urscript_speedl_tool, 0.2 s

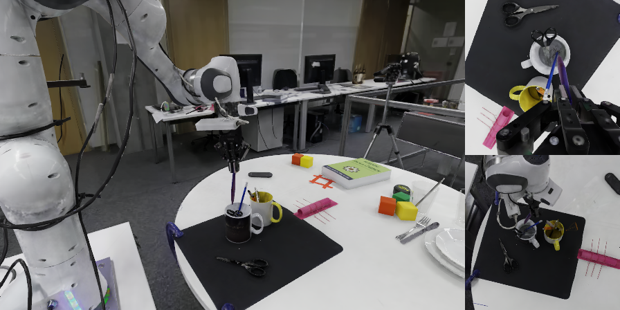R -4 355 776, 7 99 -16, -86 14 49, 10. Camera 576, -1 37 93, 100 3 0

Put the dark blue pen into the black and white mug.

speedl(in_tool([0.017, -0.007, 0.089, 0.00, 0.00, -0.01]), a=5)
rq_move(255)
